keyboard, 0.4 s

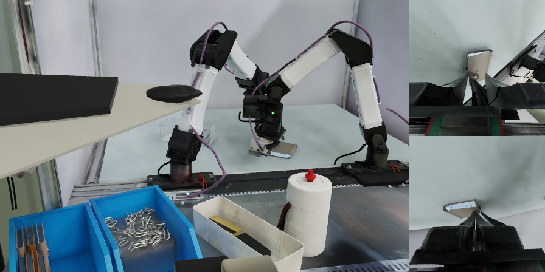R 238 503 1265, 3 95 32, -87 -14 48, 0. L 255 489 1306, 54 84 1, 81 -51 -30, 43. Camera 534, 0 35 94, 100 0 0

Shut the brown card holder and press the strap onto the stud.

R> a1 L> d1 r7 j1 x1
